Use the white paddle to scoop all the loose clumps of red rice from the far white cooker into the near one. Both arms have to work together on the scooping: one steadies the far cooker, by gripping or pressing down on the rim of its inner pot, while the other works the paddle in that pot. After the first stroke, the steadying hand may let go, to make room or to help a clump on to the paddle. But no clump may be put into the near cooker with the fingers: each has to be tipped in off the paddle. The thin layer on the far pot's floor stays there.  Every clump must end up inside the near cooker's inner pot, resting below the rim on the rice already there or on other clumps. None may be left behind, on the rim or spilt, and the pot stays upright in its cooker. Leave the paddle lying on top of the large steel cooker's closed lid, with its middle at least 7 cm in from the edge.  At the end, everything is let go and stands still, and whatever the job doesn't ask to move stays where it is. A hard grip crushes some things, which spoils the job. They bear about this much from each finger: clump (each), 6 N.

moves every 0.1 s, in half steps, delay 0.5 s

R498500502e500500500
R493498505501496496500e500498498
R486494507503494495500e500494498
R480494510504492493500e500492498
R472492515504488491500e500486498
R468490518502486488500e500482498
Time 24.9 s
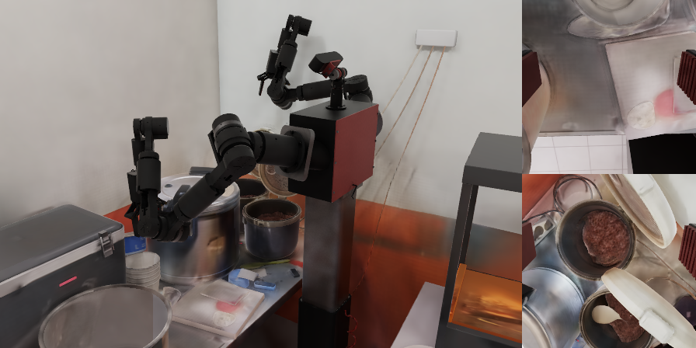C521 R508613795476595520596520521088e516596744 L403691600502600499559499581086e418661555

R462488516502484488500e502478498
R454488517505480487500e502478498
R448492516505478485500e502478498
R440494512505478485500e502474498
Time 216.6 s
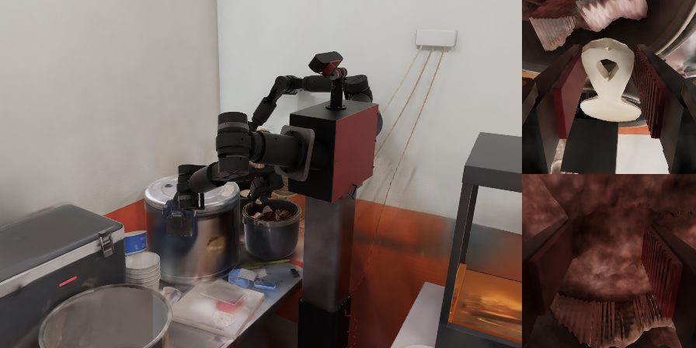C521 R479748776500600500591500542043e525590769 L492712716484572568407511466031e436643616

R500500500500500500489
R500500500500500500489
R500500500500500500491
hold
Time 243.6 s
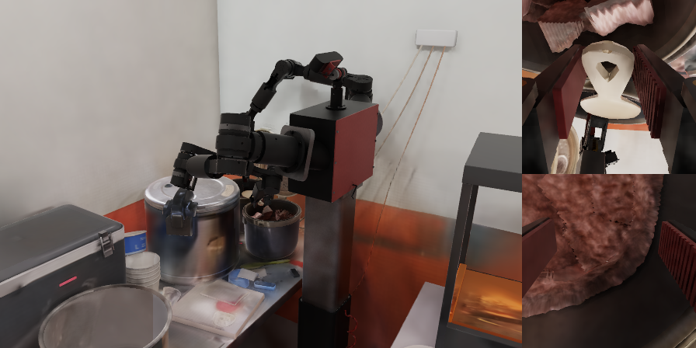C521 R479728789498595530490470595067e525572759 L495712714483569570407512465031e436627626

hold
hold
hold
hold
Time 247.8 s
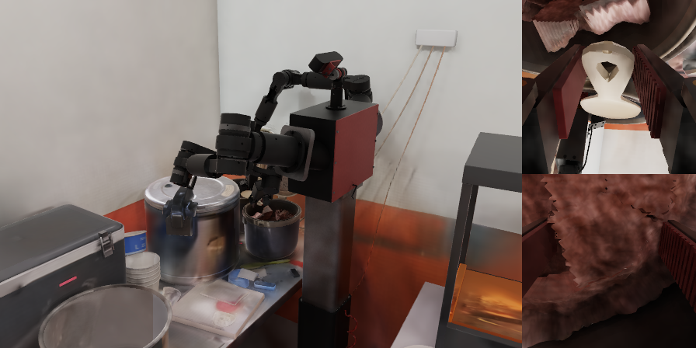C521 R485746793494595530479469593067e523584760 L494712715482569570407511465031e436626626

R501500494497502495500
R502500490492502490500
R504500491490504490500
R503500495492504490500
R503500495493502492500
R502500492495502493500
R504500493495502493500
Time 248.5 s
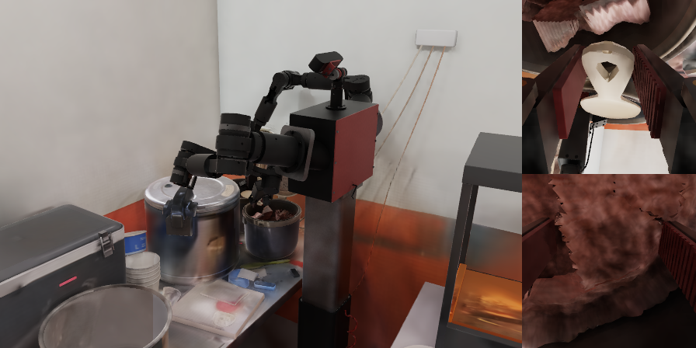C521 R485746791497596529478472593067e523585762 L494712715482569570407511465031e436626626

R501500494495502493500
R501502494495502495500
R501502494495502495500
R503500495497502495500
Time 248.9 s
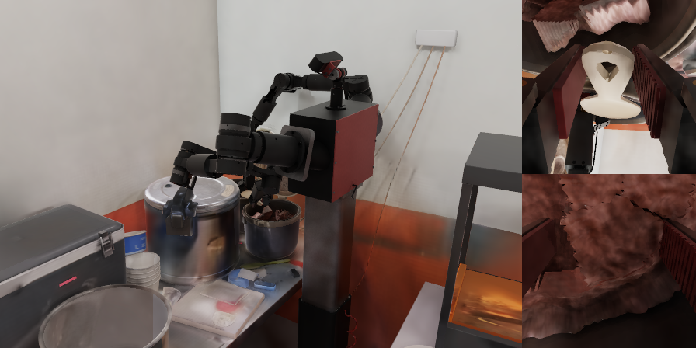C521 R485746790504597524477478595067e524587766 L494712715482569570407511465031e436626626

R501500496497502495500
R501500496495500495500
R501500496495502495500
R503500495495502495500
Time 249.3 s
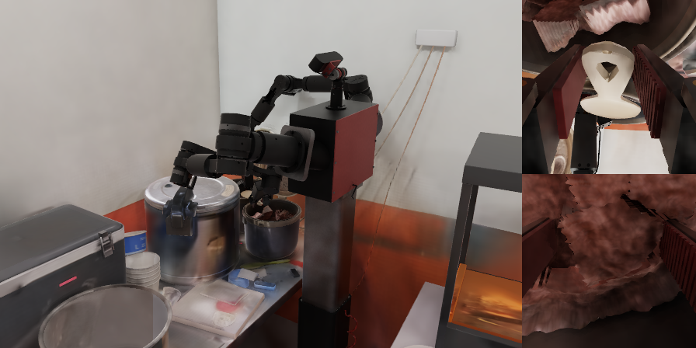C521 R486746789508598520477482596067e524589767 L494712715482569570407511465031e436626626

R503500495495502495500
R503500495497502493500
R503500495497500493500
R501502496
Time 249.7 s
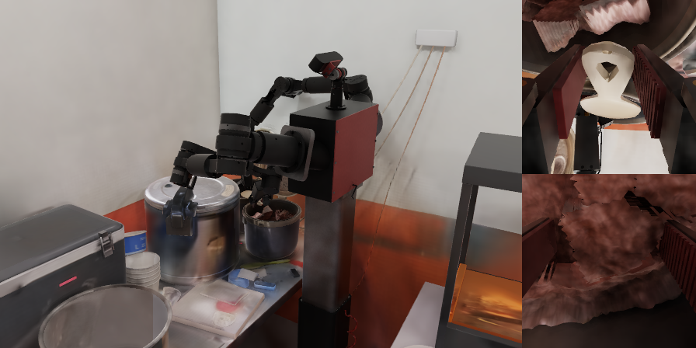C521 R486746788512598517477486596067e525592768 L494712715482569570407511465031e436626626

hold
R500500498
hold
hold
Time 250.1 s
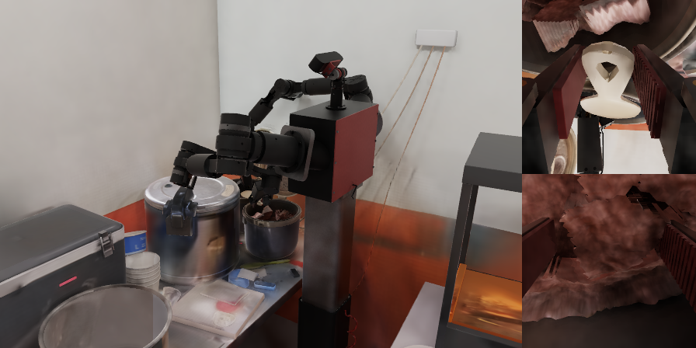C521 R487745788517597515478489597067e524594768 L494712715482569570407511465031e436626626

R498502500498504498500
R498504502497506495500
R498504502497508495500
R498504500497510493500
R498504498499506496500
R498504498499504496500
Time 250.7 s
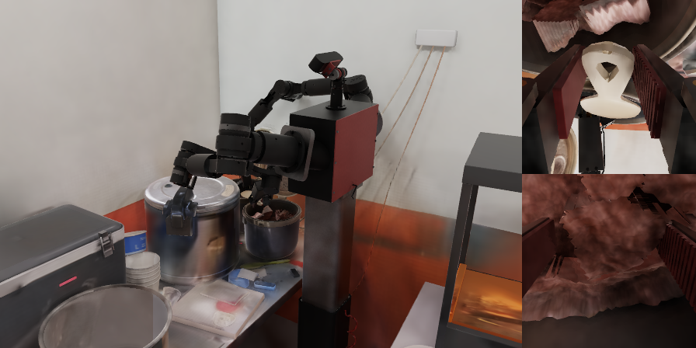C521 R487745787518597514478490597067e524596768 L494712715482569570407511465031e436626626

R498504500499506494500
R496504501497508493500
R496506499497508495500
R498504500499506496500
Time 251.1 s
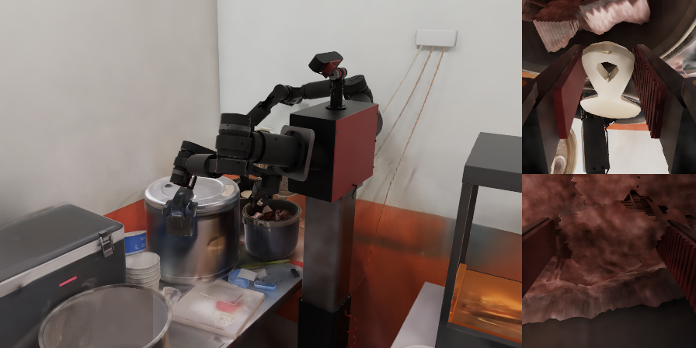C521 R487746788522597511482493598067e524601767 L494712715482569570407511465031e436626626

hold
hold
hold
hold
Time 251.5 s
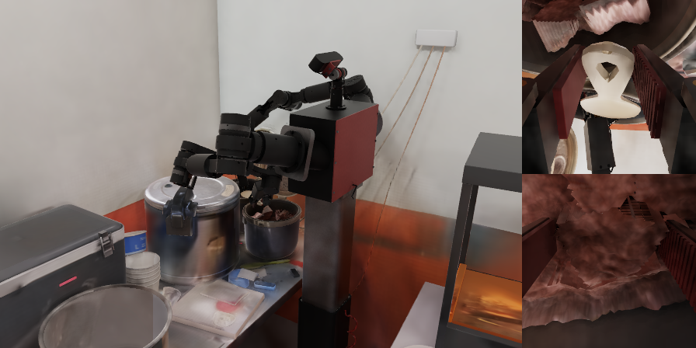C521 R486747788526596509486494599067e523606764 L494712715482569570407511465031e436626626

hold
hold
R500500500500500500486
R500500498500500500486
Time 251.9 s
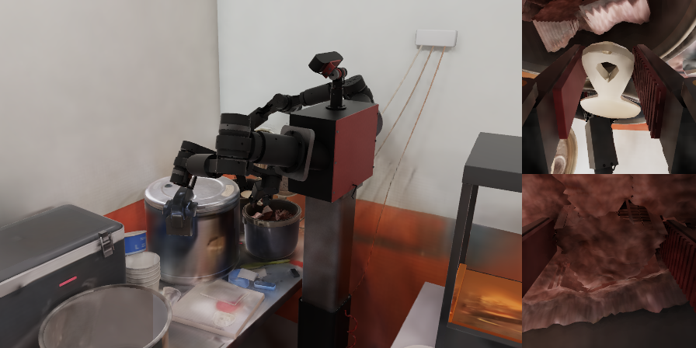C521 R486747788528596509488495599067e522610763 L494712715482569570407511465031e436626626

R500500500500500500489
hold
hold
hold
R500500500500502500513
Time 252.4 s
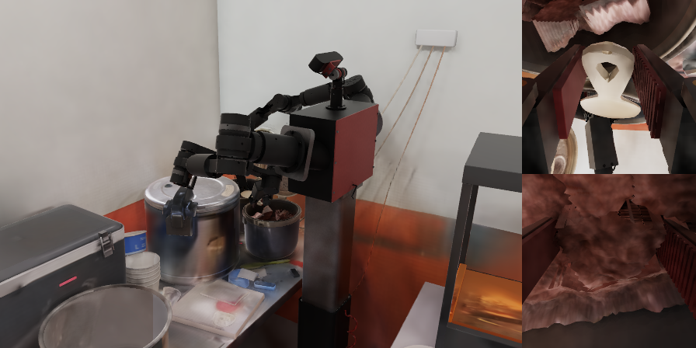C521 R486747788528596509488495599057e522610763 L494712715482569570407511465031e436626626

R500500500500500500513
R500500500500500500510
hold
hold
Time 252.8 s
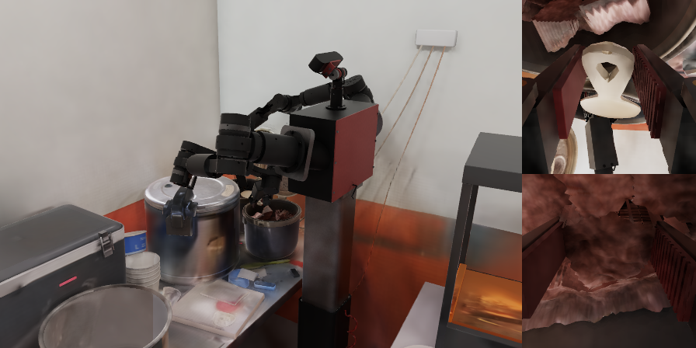C521 R486747788528596508488495599051e522610763 L494712715482569570407511465031e436626626

hold
R500500500500500500488
R500500500500500500488
R500500500500500500491
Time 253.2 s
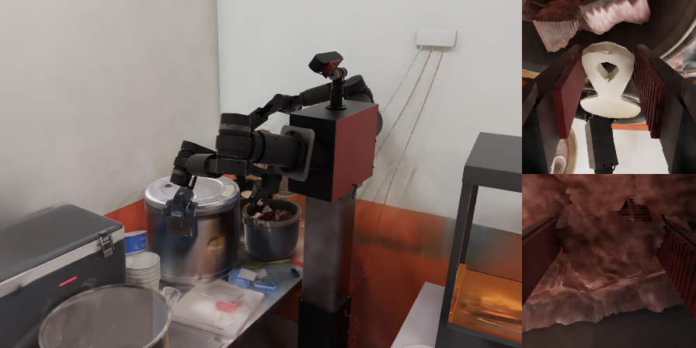C521 R486747788528596508488495599062e522610763 L494712715482569570407511465031e436626626

hold
hold
hold
R500488500
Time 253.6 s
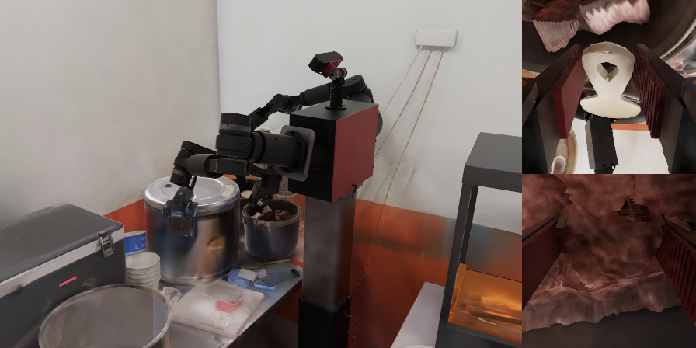C521 R486747788528596508488495599055e522610763 L494712715482569570407511465031e436626626

R498476498
R498478498
R498490502
hold
hold
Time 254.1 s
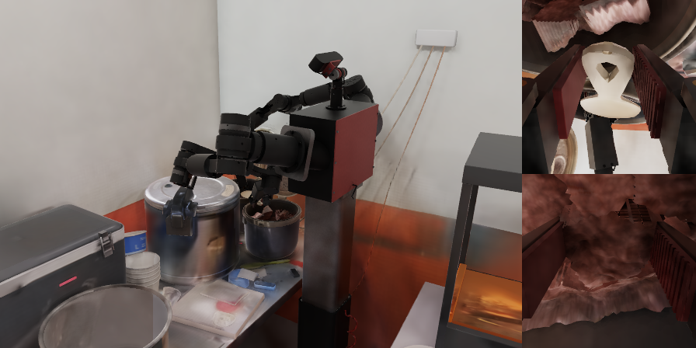C521 R486747787528596508488495599051e522609763 L494712715482569570407511465031e436626626

hold
R498486500
R498476500
R496470499500502502500
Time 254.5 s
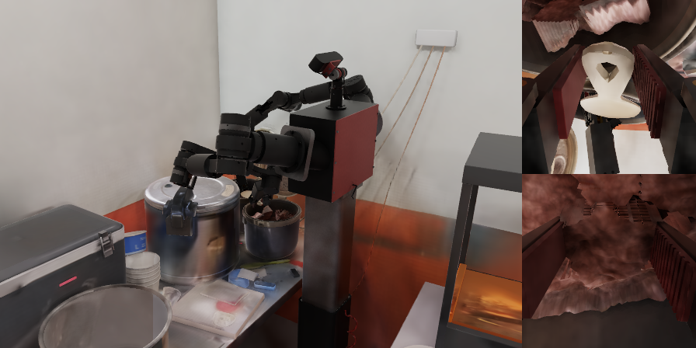C521 R486744786528596507488496599051e522606764 L494712715482569570407511465031e436626626

R498470500
R498468500
R496470497500502500500
R498480500
R496480499500504500500 Le495510493
R496476497500506500500 Le495512493
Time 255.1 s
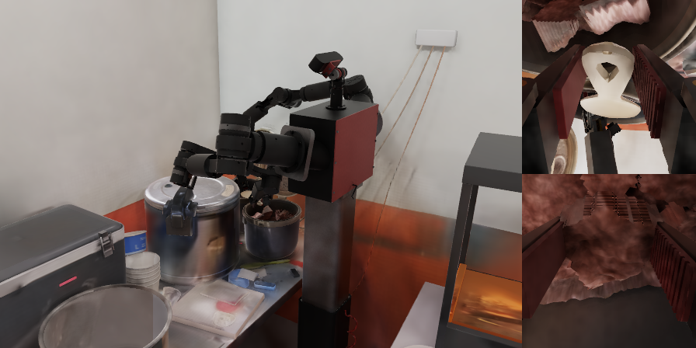C521 R486739785528596507489496599051e523602765 L494712715482569570407511465031e436626626

R495472497500508500500
R493470496500508500500
R493470496500508500500
R495472497500508500500
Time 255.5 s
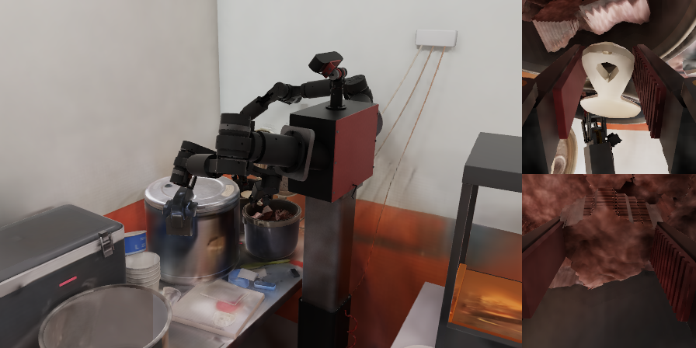C521 R485734785528596506491496600051e523597766 L494713714482570570407511465031e436626626

R495474495500508500500
R491474492500506500500
R490474488500506500500
R489474485500508500500
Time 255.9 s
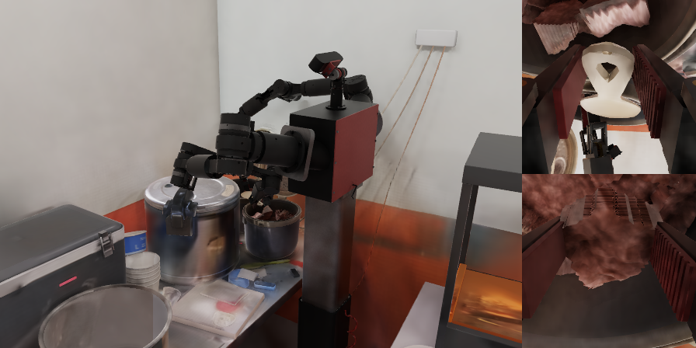C521 R484729785528596505496496600051e523594766 L494713714482570569407512465031e436627626

R489476485500508500500
R489476485500506500500
R491476486500506500500 Le495510493
R490478488500506502500 Le495512493
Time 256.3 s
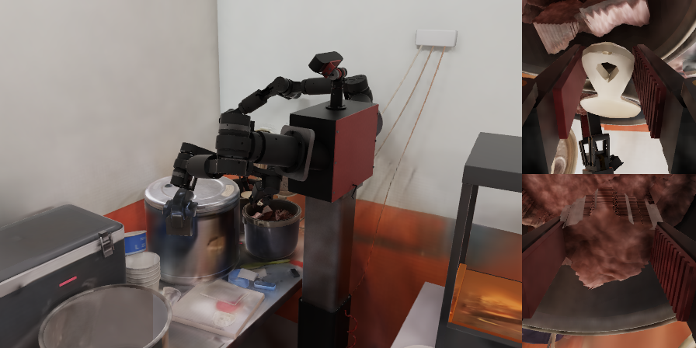C521 R483723783529596504502495600051e523591765 L494713714482570569407511465031e436627626

R491482486500506502500
R490482481
R488482479500504500500
R488482479500506500500
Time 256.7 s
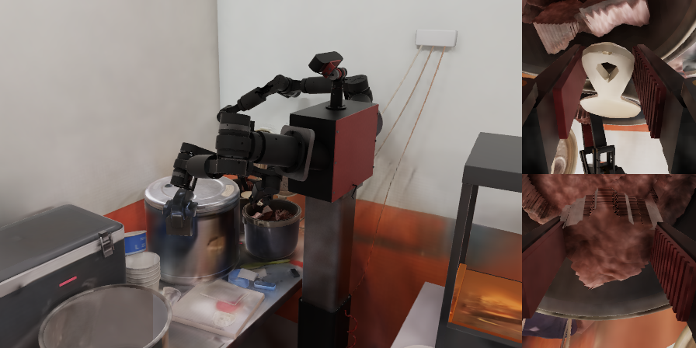C521 R482718781529596503507495600051e523589764 L494713714482570570407511465031e436628625

R488482479500506500500
R488482479
R486480479500504500500
R491488486
